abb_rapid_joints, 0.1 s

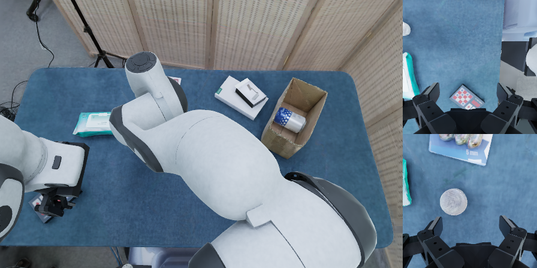R joints 28 35 4 -97 -3 132 -18, 577 102 106, 0 -1 -100, 11 -99 1, 85. L joints 1 -40 -1 -153 0 113 45, 329 251 309, -1 1 -100, -100 0 1, 85. Camera 242 -31 860, 37 -1 -93, 3 -100 2
T_ROB_R: MoveAbsJ [28.2,35.3,3.6,-97.0,-2.8,131.7,-18.2], vmax, fine, tool0;
T_ROB_R: g_MoveTo 84.5;
T_ROB_L: MoveAbsJ [0.6,-39.9,-0.6,-153.5,0.2,112.6,45.1], vmax, fine, tool0;
T_ROB_L: g_MoveTo 84.9;

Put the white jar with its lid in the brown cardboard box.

T_ROB_R: MoveAbsJ [29.5,39.2,3.4,-91.6,-2.9,130.4,-15.2], vmax, fine, tool0;
